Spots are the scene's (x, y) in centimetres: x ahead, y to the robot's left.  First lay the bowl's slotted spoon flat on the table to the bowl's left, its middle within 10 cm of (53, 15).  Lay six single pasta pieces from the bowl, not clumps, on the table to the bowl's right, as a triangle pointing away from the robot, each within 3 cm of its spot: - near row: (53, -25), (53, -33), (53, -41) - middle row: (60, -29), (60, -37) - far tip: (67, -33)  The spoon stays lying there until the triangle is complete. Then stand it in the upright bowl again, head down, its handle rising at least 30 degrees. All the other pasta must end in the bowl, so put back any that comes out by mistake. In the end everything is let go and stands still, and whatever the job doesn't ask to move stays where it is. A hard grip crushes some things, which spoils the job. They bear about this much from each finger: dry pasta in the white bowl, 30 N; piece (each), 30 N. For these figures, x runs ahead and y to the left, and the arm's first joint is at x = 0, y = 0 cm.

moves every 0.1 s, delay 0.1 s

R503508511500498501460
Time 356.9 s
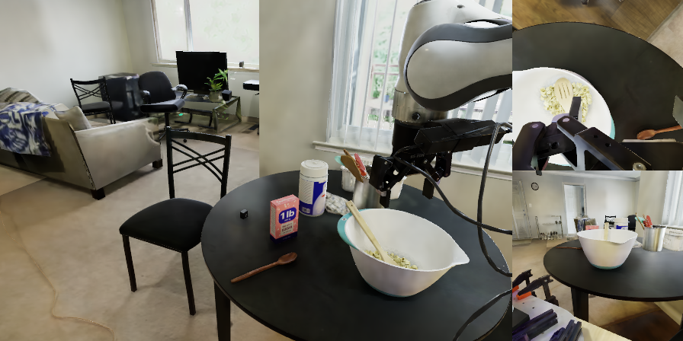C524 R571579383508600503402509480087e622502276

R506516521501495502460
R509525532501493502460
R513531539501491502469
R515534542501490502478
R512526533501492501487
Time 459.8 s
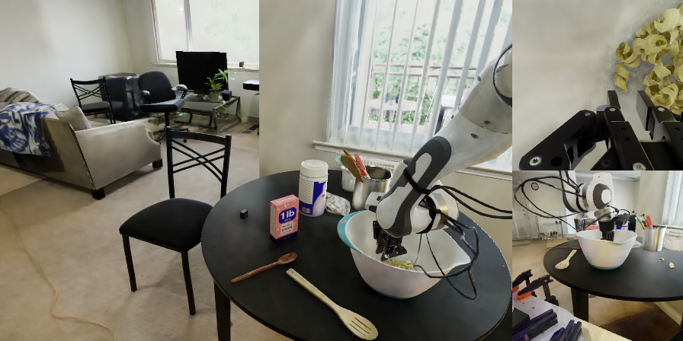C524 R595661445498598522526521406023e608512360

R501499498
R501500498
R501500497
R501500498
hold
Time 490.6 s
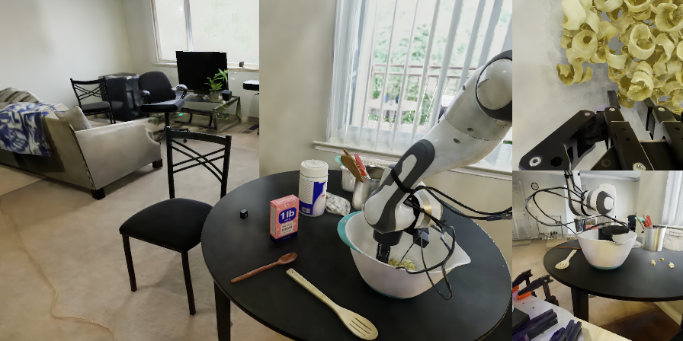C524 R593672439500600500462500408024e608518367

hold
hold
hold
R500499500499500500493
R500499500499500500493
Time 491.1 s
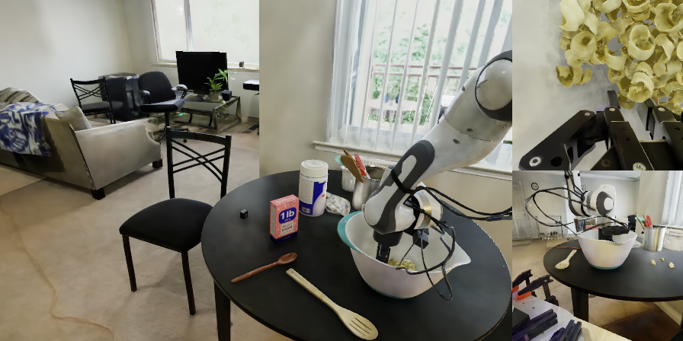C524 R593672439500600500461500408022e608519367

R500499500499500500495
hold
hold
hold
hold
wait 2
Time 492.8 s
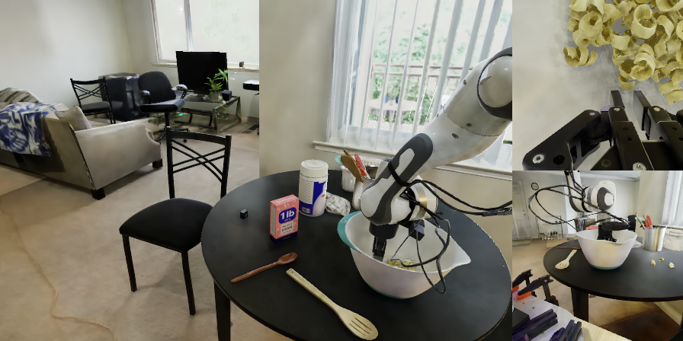C524 R590668441500600499462499408017e607517365

R498496496
R498496496
R498496496
R499497496
R500498496
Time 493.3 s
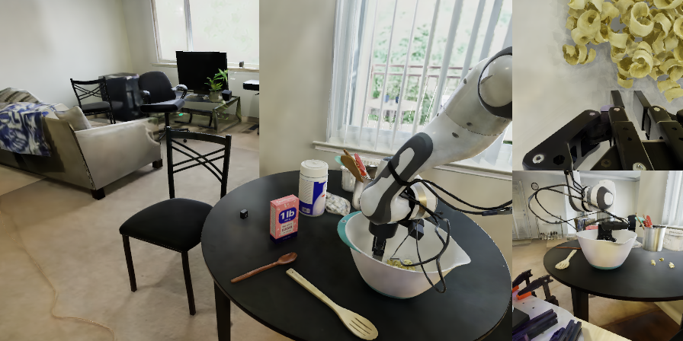C524 R590667441500600499461499408017e607517365

R501499497
hold
hold
hold
R500501502
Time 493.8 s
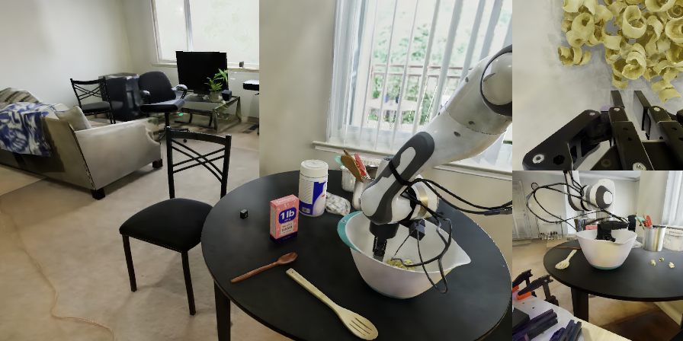C524 R590667440500600499461499408017e607516364

R500501502
R500501502
R500501502
R500501502
R500501502
R501506501501500500507
R503510501501500500507
R503511501501500500505
R503513501
R502515502
R502515503
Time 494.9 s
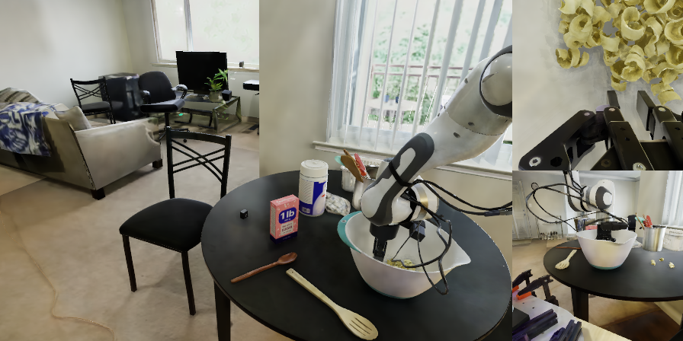C524 R590668439500600499461499408024e607517365

R502514503
R505512503
R507511502
R509509502
R510508501
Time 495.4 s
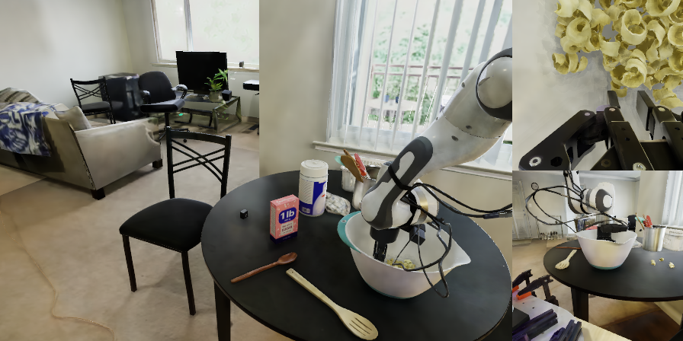C524 R591670439500600499460499408024e607518366

R508507501
R506507501
R504506502
R503506502
R503506502
R503506502
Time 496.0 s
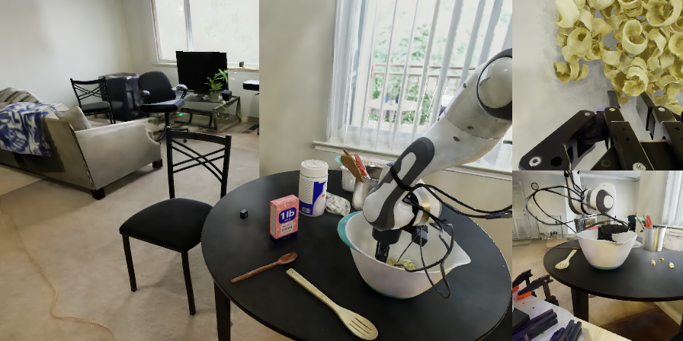C524 R592671439500600499460499408024e607518366

R503506502
R503505501
R503503501
R501501501
hold
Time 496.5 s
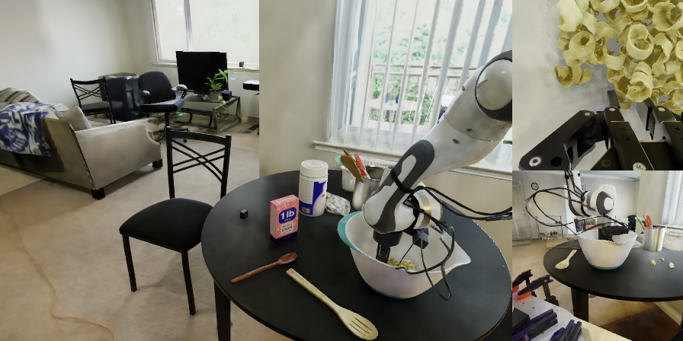C524 R593673439500600500461500408024e608519367

hold
hold
R500499501500499500492
R500499501500499500492
R500499501500500500494
hold
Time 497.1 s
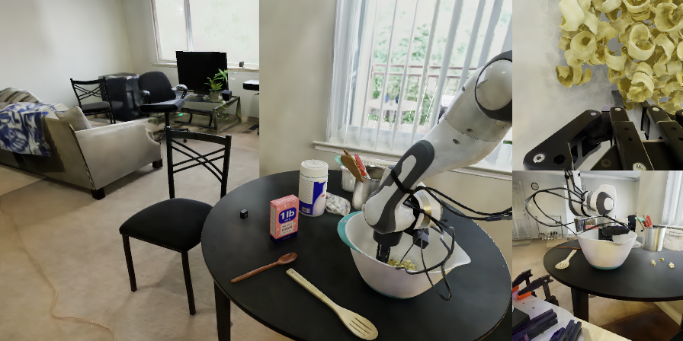C524 R593673439500600500461500408015e608519367

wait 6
R495496501
R491493503
R490487503
R490481502
R493483499
R496486497
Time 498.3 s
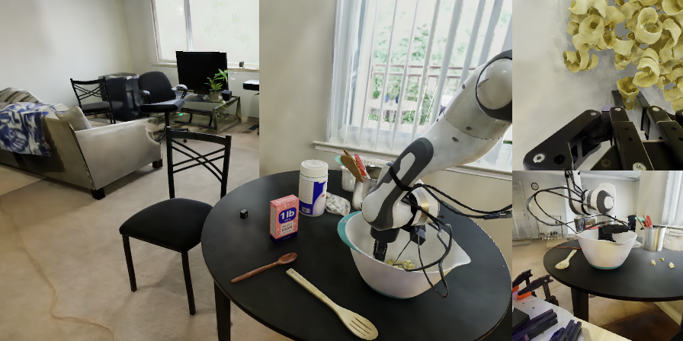C524 R590670441499600501462501407015e607518366

R498491495
R498495494
R498497494
R498498495
R499499496
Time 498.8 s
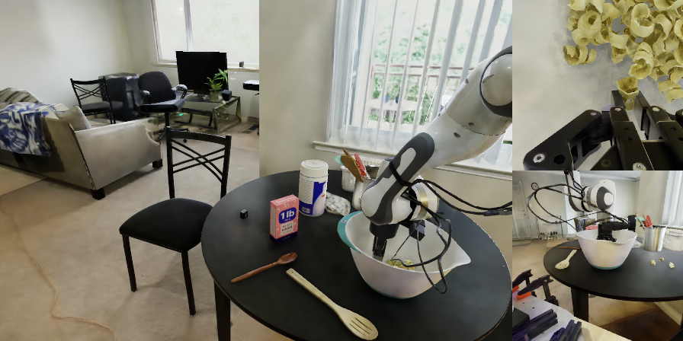C524 R590668441499600500461500408015e607517365

R501499497
R502500498
R503500498
R502500499
hold
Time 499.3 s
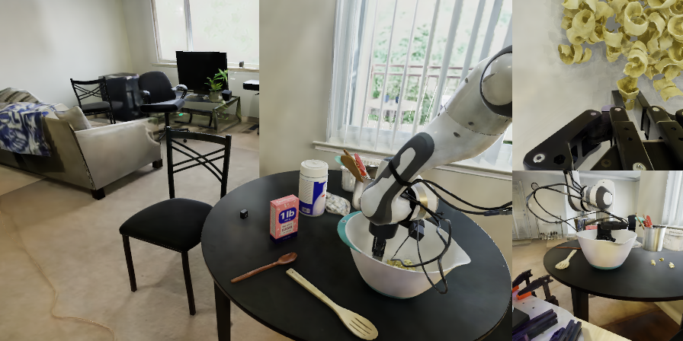C524 R590667440500600499461499408015e607516364

hold
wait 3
R500485501
R500471501
R500448500500501500500
R500430498499503500500
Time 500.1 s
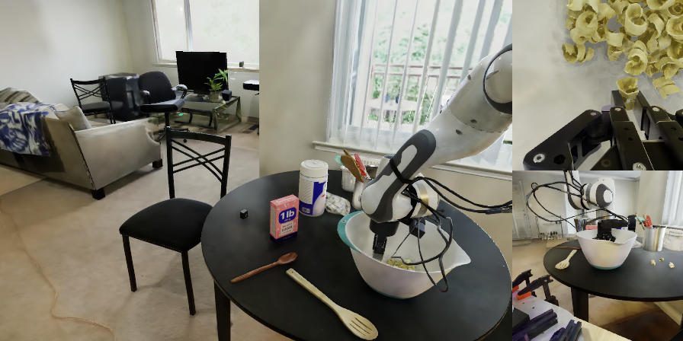C524 R590662441500600500461500408015e608513360

R504419498499505500500
R507415497500506501500
R525427501500507501500
R542441505499508502500
R551465508499508502500
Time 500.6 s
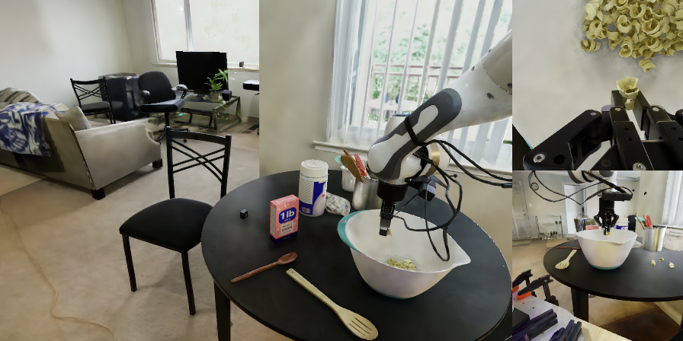C524 R596633443502600501455502411015e610503346

R551484511499506503500
R546495514498503503500
R531501514498501504500
R529502517498500504500
R530503520499500504500
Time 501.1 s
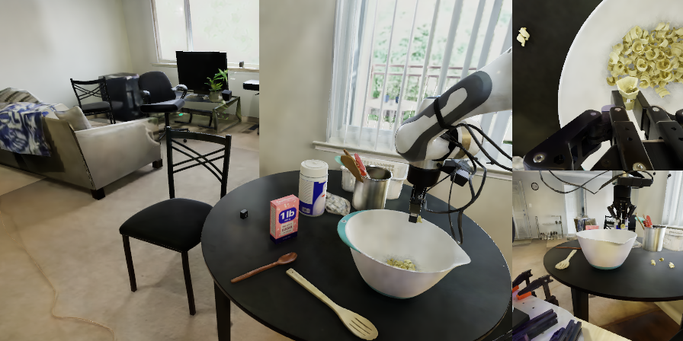C524 R615627444503600501448502415015e615501342

R536505523499501504500
R530506521499500504500
R532507522499501504500
R533507523499501504500
R537506524499501504500
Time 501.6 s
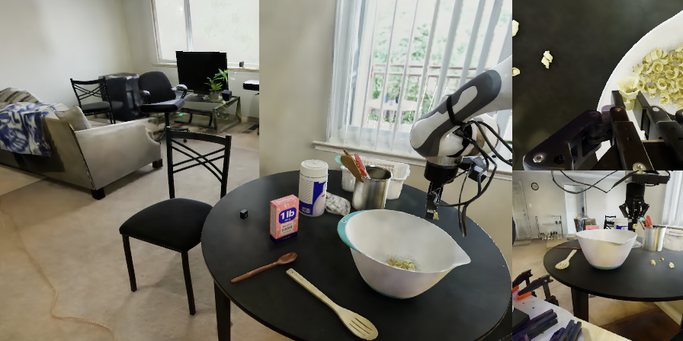C524 R629627448504600501445503417015e617502345

R530506522499500505500
R532506523499500505500
R534507524499500505500
R539507525499500504500
R532508523499500504500
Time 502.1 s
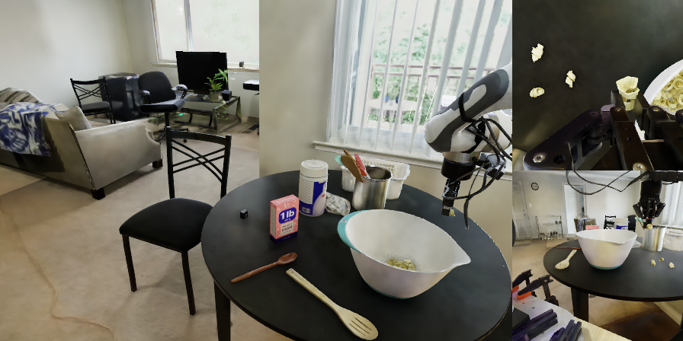C524 R643627452504600501442502419015e621505349

R533508524499500504500
R534509525499500505500
R539509526499501505500
R532509524500500505500
R534514524500500504500
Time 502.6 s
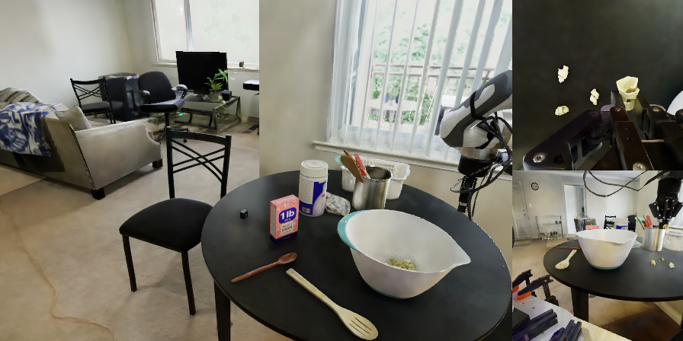C524 R658626456504600500438502421015e625508354

R534518524500500504500
R538522525500501504500
R531520523500501505500
R526530522500501505500
R522539521500501505500
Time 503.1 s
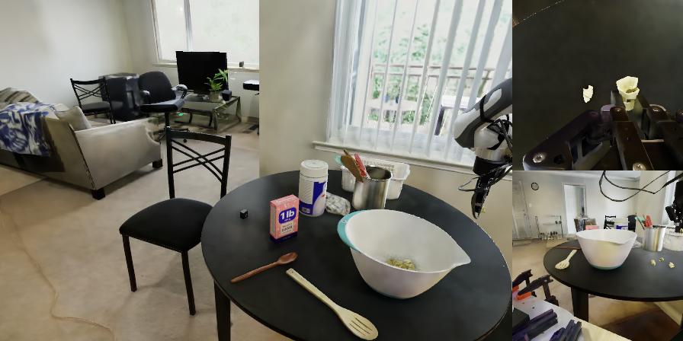C524 R671630460504600499435502424015e629513360

R521547521500502505500
R516541520501501504500
R511545520502500504500
R506549519503500504500
R503554517503501504500
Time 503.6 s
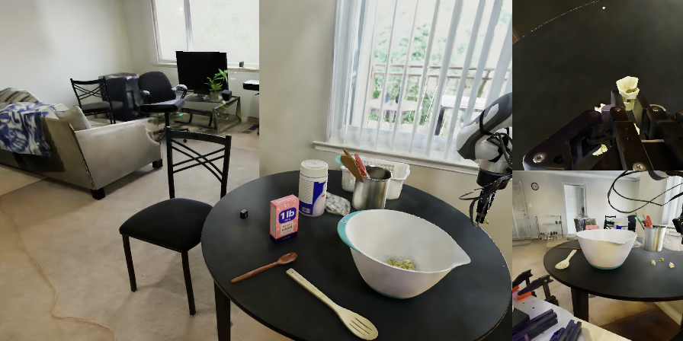C524 R676643461503600497432500426015e633521367

R502548516503500504500
R501549515503501503500
R501547515503501503500
R500545515503502504500
R499542514503502504500
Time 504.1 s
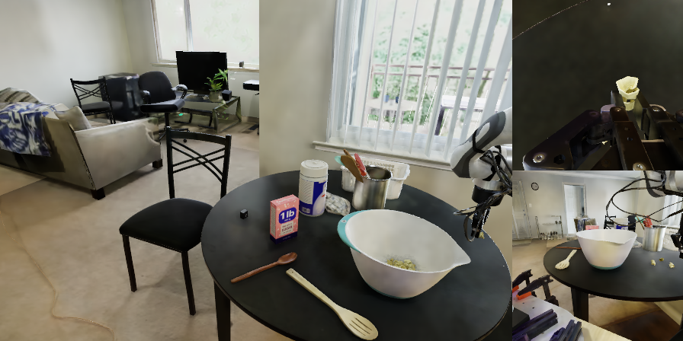C524 R677657461503600497431500427015e634527372

R499538515503502504500
R499533514504502504500
R499529514504502504500
R499525514503501504500
R499523513503501504500
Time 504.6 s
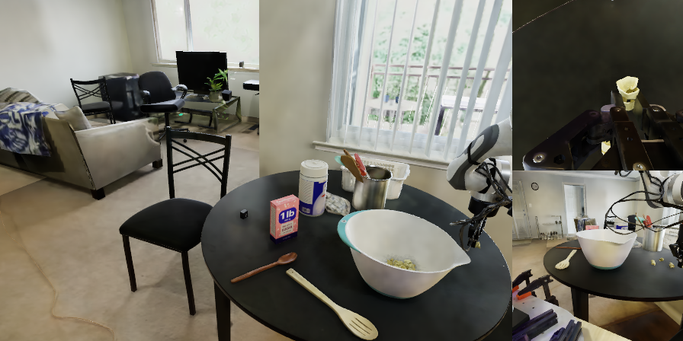C524 R677665462503600497431500428015e635532375

R498522513503501503500
R498522513503501503500
R498523512503501504500
R498520512503501504500
R498517512503501504500
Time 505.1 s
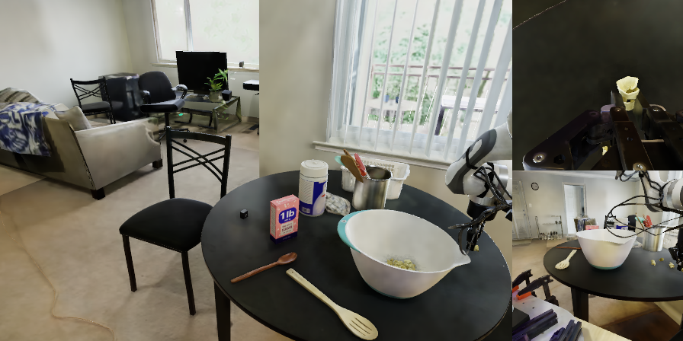C524 R677669462503600497431500428015e636534376

R498515512503501504500
R498513512504501504500
R498513511504501504500
R498513511503501504500
R499512509502501503500
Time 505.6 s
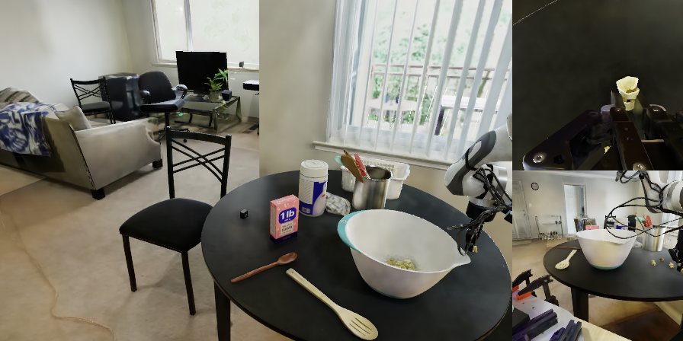C524 R676670463501600498430500429015e636536377

R500509507
R500505505
R500501502
hold
R500497499
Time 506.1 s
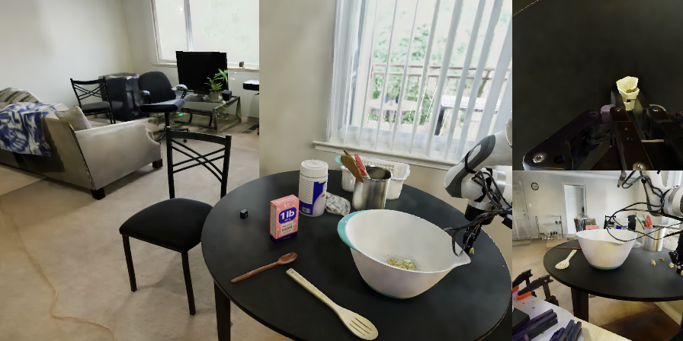C524 R677673465500600500430499429015e638538378

R499497498
R499498497
R499498497
R499498497
R499498497
R499498497
R499498497
R499498497500500500514
R499498497500500500514
R499498497500500500512
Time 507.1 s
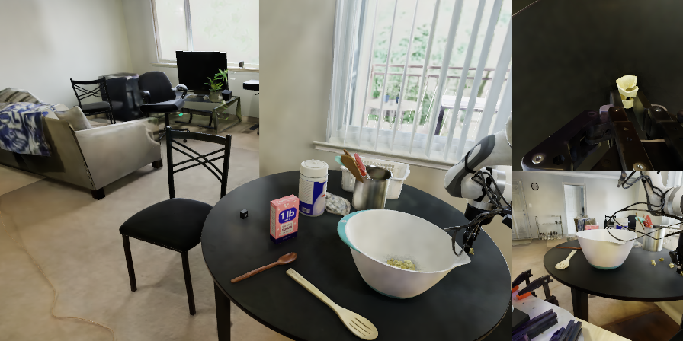C524 R677673466500600500430500429026e638538378

R499498497
R499499497
hold
hold
hold
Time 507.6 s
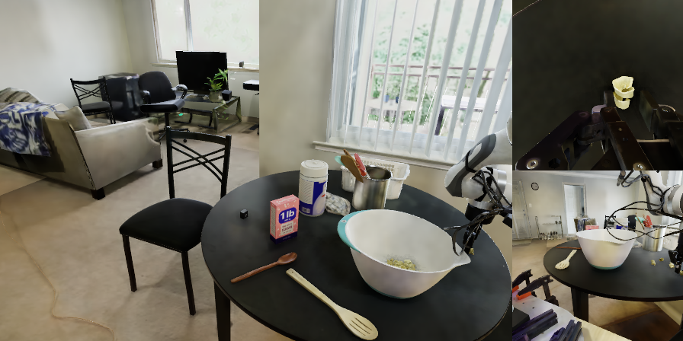C524 R676672465499600499430499429030e638538378

hold
hold
hold
R501486502
R500472501
R500461501500508499500
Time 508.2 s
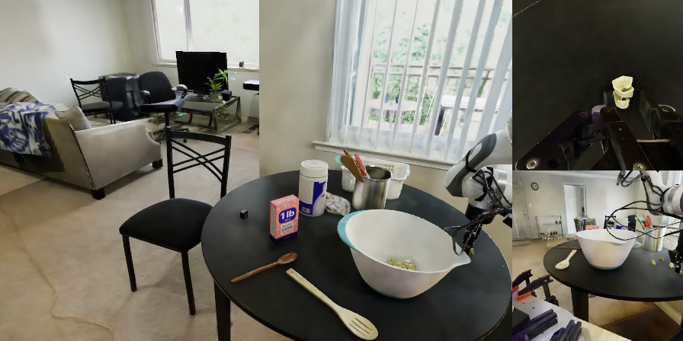C524 R677671465500600501430500429030e637536377

R499455498500516499500
R498451494499524500500
R497450492499528500500
R496450492499529500500
R496451492499530500500
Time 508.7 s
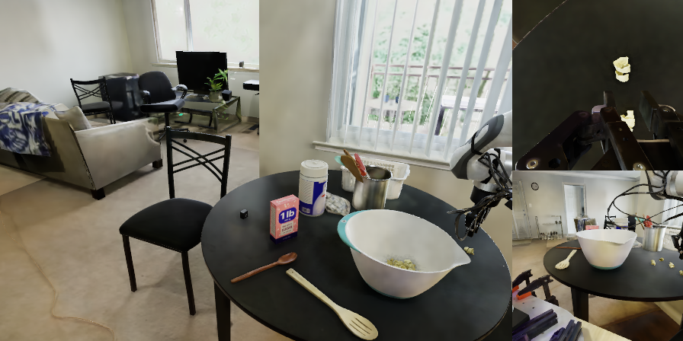C524 R678653467501600504415503447030e634527372

R494456491499530500500
R492462491499530500500
R488468490499530500500
R485472490499531500500
R481476489500531500500
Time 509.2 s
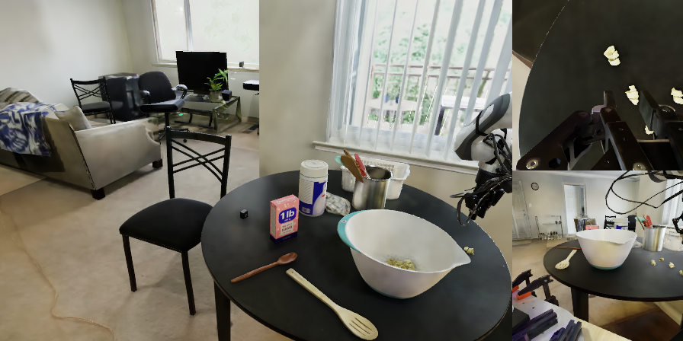C524 R675639466503600506402504479030e629519366

R478478488500531500500
R474480487501530501500
R472482487501530500500
R468485487502530500500
R466488487502531500500
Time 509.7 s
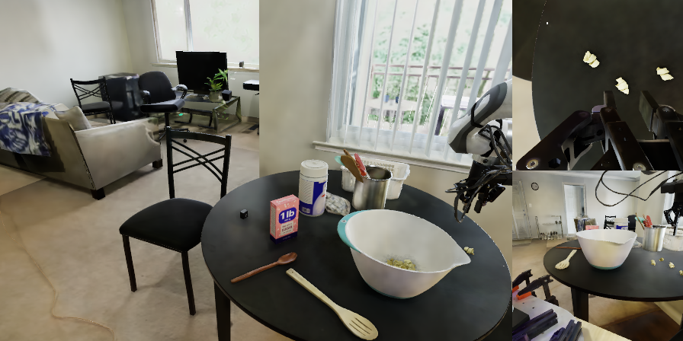C524 R666632462503600506401502514030e623513360

R463491486503530499500
R461494485503530499500
R461495484503530499500
R462496484502530498500
R464495484502529498500
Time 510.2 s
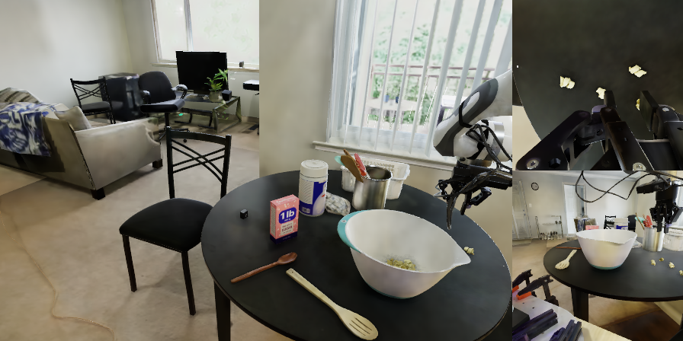C524 R650631458504600509412499548030e617508354

R465495485503529498500
R465495486503529498500
R466495486504529498500
R465494487504529499500
R464494487504529499500
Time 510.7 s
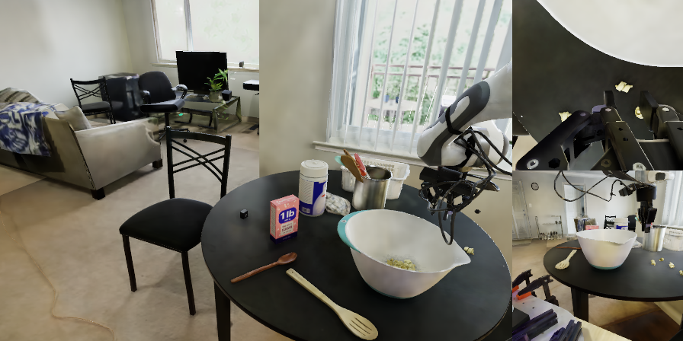C524 R634631453506599510434496575030e613504348

R462495487504529499500
R461495487504528499500
R470495491503522499500
R472497492504522499500
R474499494504524499500
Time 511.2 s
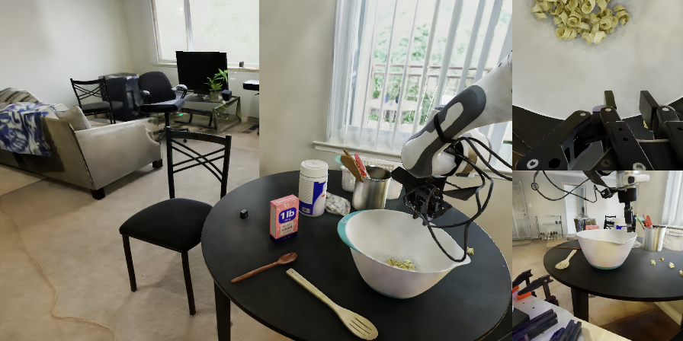C524 R618632447507599511460493591030e609502343

R476502495505527499500
R476504496505528500500
R482507498506529500500
R488509501506529500500
R496514504506529500500
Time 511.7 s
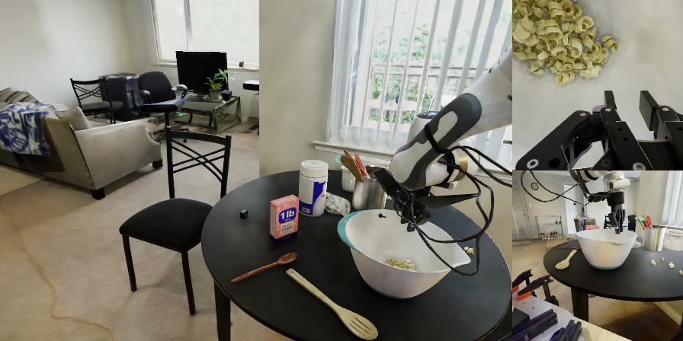C524 R608635444509599514492487599030e607501342

R502520508505529500500
R507527512505525499500
R508531514504520498500
R507531515503516498500
R505527515502513498500
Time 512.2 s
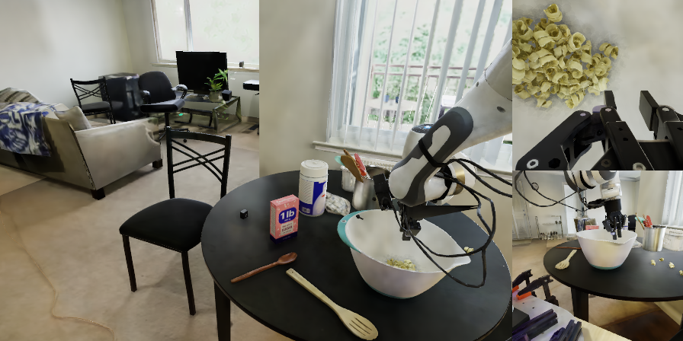C524 R609643443510598516519483597030e604503345

R504522516502509498500
R503517517502506498500
R501514517501504498500
R501512517501503499500
R500512518501503499500
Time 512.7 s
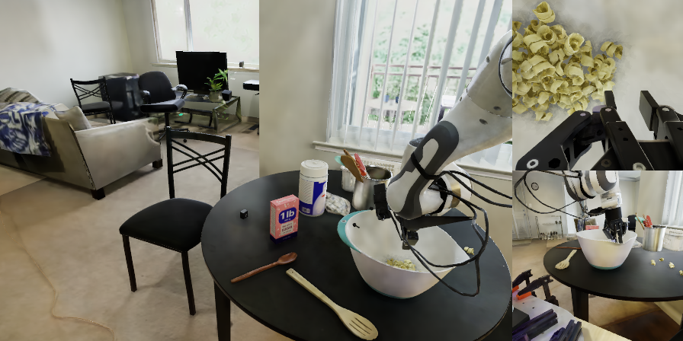C524 R610650443512598516524482595030e601506350

R500512518501503499500
R502512518
R502509518
R502507518
R501504517
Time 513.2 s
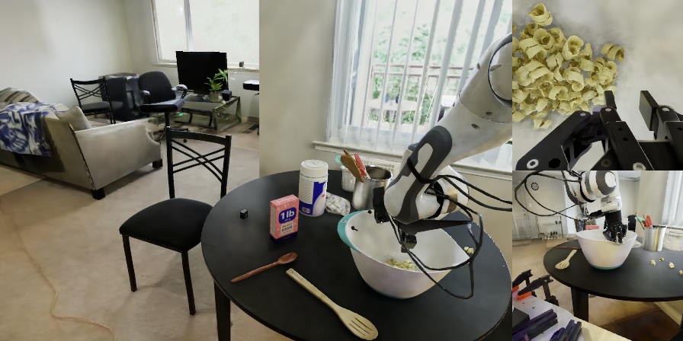C524 R610652443512598516525482595030e600508352

R500503516
R500502516
R500502516
R500503514
R500503509
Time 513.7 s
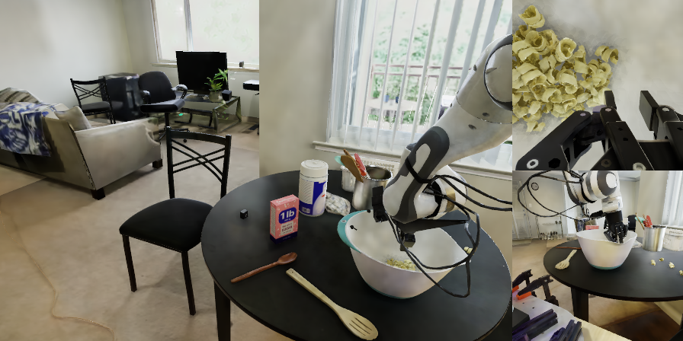C524 R610652446512598517525480595030e599509353

R500503504
hold
hold
R500498497
R500497497
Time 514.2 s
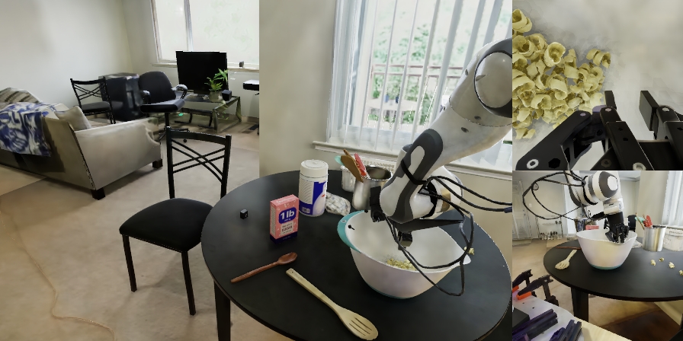C524 R610654448513598517526480595030e598510355

R500497497
R500497498
R500497498
R500497498
R500497498
R500497498
R500498498
R500499498
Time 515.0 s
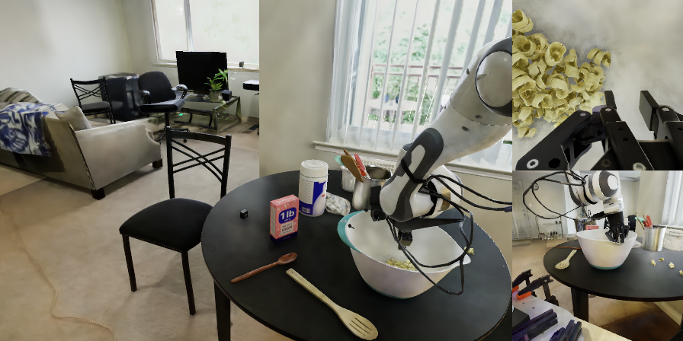C524 R610653448513598516527481595030e599510355

R500500498
R500501498
R501501498
R500501498
hold
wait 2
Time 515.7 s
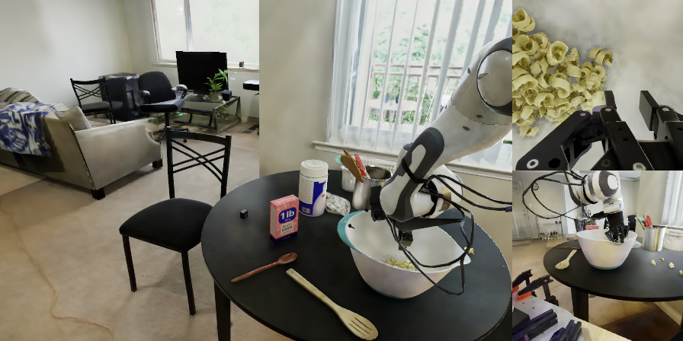C524 R610653447513598516527481595030e599510355

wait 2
R500502500502503499470
R499504500504506499470
R499509500507512499473
R498513501509516498482
R499517502510518498491
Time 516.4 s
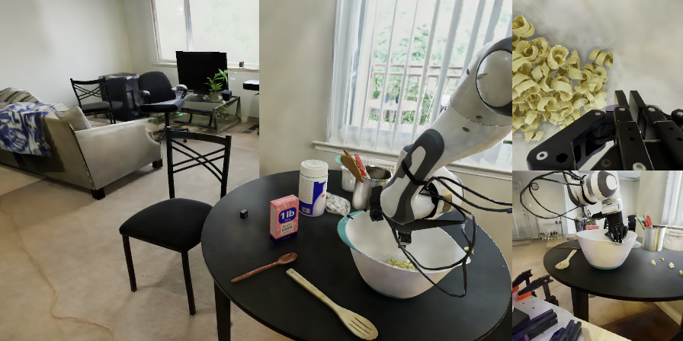C524 R610654446514597518535478591000e597511355

R501521504510517497500
R504526508508512497500
R507530512506507497500
R508528514504504498500
R507525515503503498500
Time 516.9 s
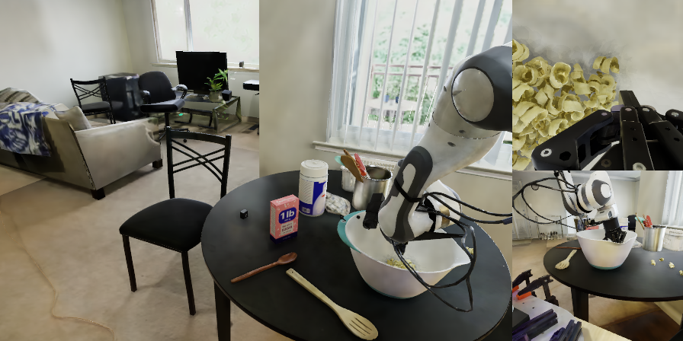C524 R610661445518596522547472584000e591514357

R504518515502501499500
R502513515
R500511512500498500500
R499511510499496500500
R499512507497493499500
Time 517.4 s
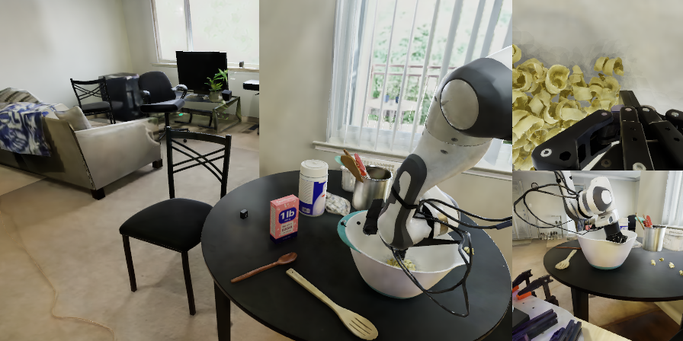C524 R610664445518596522547472584000e591517360

R500513506496491499500
R500512504494489500500
R500512501492487500500
R500511495488485501500
R499510490486484502500
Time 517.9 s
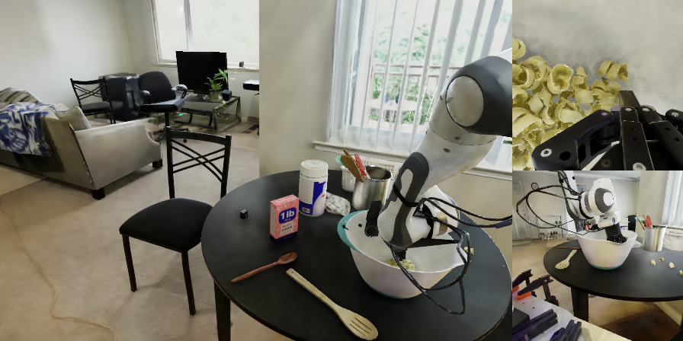C524 R610666446514597519537477590000e595517362

R499509489488487502500
R499508486489487503500
R499509485490487503500
R500509483489487503500
R500510485491490502500
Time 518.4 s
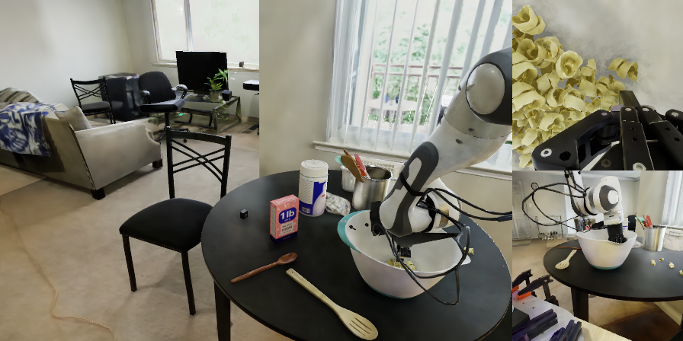C524 R610666444508599511524488596000e602515363

R500510486491491503500
R500510486491492504500
R500510488492494504500
R500511489493496503500
R499511491495498502500
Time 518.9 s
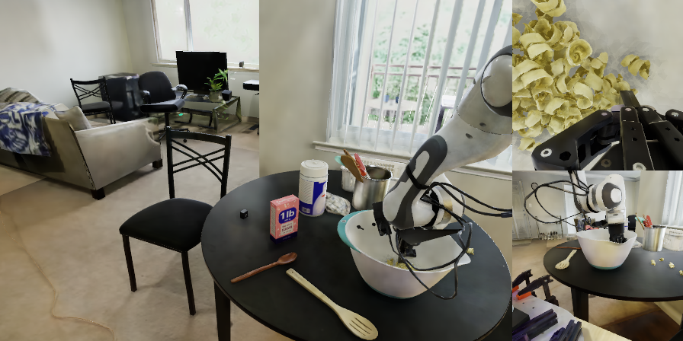C524 R610666442504600506516493598000e607514362

R498511492495499501500
R498511492495499501500
R498511492495499501500
R498511492496499501500
R499511493
